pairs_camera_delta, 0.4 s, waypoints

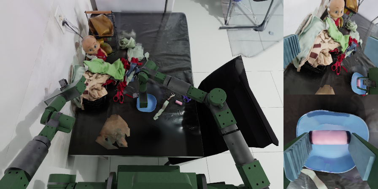R 5 39 1136, 0 43 90, -6 -90 43, 50. L -308 -54 863, 2 -46 89, 89 -40 -22, 86. Camera 1105, 0 -43 -90

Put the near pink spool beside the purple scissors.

R: position x=+144 y=-75 z=+24 rotation rx=+0.5 ry=+10.2 rz=+21.0 grip=-42 | L: rotation rx=+0.0 ry=+0.0 rz=+0.1
